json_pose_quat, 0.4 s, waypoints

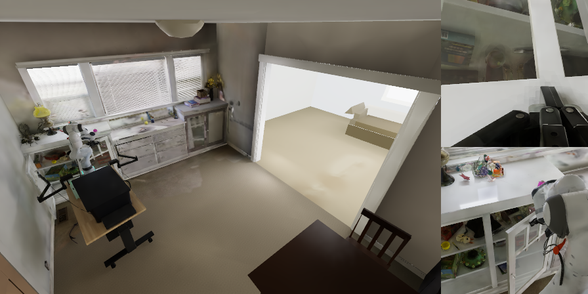R 510 -195 253, 64 14 -76, -18 98 3, 0. Camera -2837 270 1842, 61 -60 -51, -70 -71 0
{"arm": {"position": [0.510, -0.195, 0.253], "rotation": [0.345, -0.078, 0.934, 0.046], "gripper": 0.000}}

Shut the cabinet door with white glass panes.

{"arm": {"position": [0.592, -0.195, 0.252], "rotation": [0.410, -0.112, 0.904, 0.051]}}
